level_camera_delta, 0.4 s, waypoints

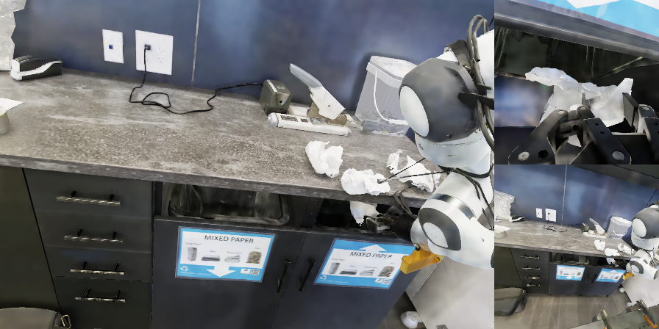R 489 565 698, -30 52 80, -92 6 -38, 42. Camera 451, 10 53 84, 98 -18 0

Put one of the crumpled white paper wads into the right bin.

R511512523509501505461
